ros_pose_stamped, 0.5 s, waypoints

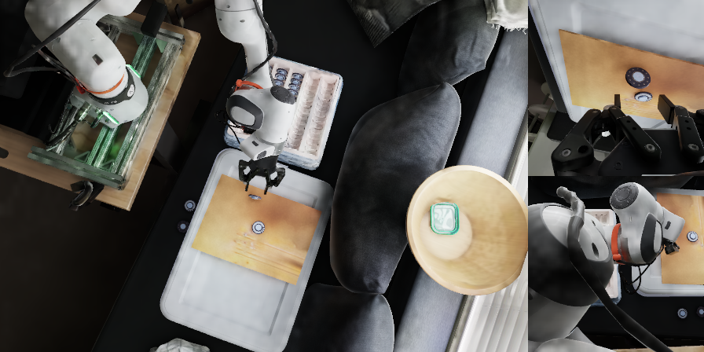R 445 -95 -100, 1 -61 -79, 97 19 -14, 54. Camera 553 -318 1200, -7 20 -98, 94 34 0
pose: {position: {x: 0.4447, y: -0.0952, z: -0.1004}, orientation: {x: 0.585, y: 0.745, z: -0.250, w: 0.201}}
gripper: {position: 0.0545}

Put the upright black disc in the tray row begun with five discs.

pose: {position: {x: 0.4474, y: -0.1027, z: -0.0944}, orientation: {x: 0.310, y: 0.935, z: -0.170, w: 0.009}}
gripper: {position: 0.0552}
